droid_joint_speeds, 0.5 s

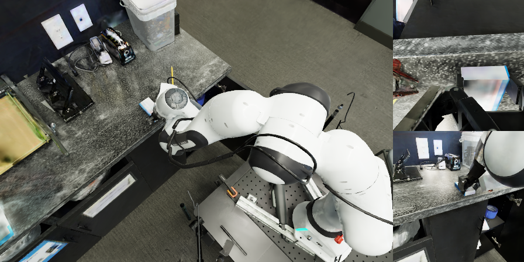R joints 35 39 -19 -110 10 175 11, 708 195 398, 46 1 -89, -4 100 -1, 55. Camera 173 422 1334, 35 -29 -89, -64 -77 0

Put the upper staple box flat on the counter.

[-0.01, 0.00, 0.02, 0.01, 0.04, 0.00, -0.04, 0.19]
